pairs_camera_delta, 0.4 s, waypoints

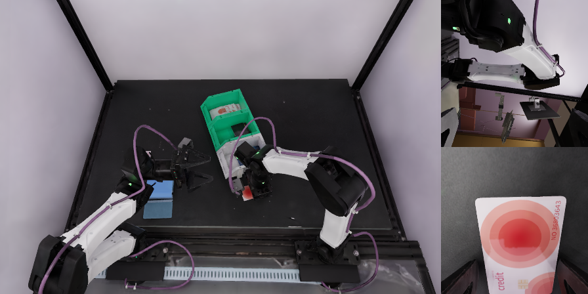R 131 157 1018, 0 51 86, -28 -82 49, 60. L -37 62 757, 100 -2 -7, -6 -66 -75, 86. Camera 970, -2 -51 -86

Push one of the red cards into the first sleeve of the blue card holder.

R: position x=+0 y=-2 z=+2 rotation rx=+1.3 ry=-0.6 rz=+0.3 grip=-8 | L: position x=+0 y=+0 z=+0 rotation rx=-0.3 ry=-0.4 rz=+0.4
